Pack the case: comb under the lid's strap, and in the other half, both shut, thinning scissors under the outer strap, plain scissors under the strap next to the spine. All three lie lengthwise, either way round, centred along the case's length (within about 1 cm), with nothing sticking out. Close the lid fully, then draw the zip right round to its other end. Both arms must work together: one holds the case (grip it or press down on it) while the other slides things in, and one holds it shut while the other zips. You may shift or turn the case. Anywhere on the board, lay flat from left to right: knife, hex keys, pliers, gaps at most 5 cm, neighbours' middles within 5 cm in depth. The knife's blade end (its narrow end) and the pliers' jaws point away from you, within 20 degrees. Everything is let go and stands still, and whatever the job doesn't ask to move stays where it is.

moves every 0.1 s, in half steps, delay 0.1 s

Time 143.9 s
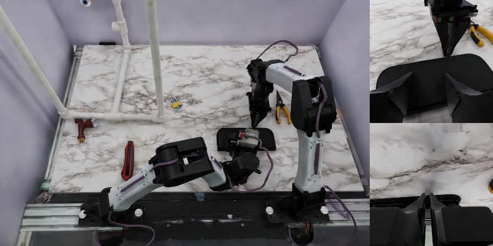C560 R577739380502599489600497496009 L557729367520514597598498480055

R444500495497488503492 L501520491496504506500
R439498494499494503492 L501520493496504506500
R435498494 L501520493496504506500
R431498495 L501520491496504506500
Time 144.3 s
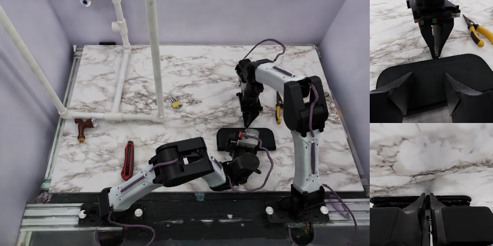C560 R569740381503599489600497506009 L557729367520514597598498480055

R427498495497504503492 L501520493496504506500
R427498495497496503492 L501520493496504506500
R429498494498488505492 L501520493496504506500
R433498490498474505492 L501520491496504506500
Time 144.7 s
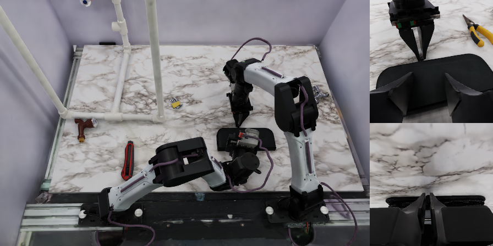C560 R561739381505599489600496509009 L558729367520514597598498480055

R440498490497462503492 L501520491496504506500
R444498490497454503492 L501520493496504506500
R449498490497448503492 L501520493496504506500
R454498488496446501492 L501520493496504506500
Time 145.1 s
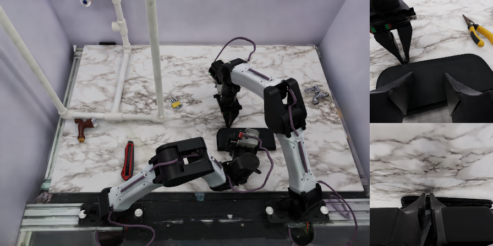C560 R551740382506599490597497526009 L558729367520514597598498480055

R457498489496444501492 L501520493496504506500
R459498489498442501492 L501520493496504506500
R458498487498442501492 L501520493496504506500
R460498482498442501492 L501520493496504506500
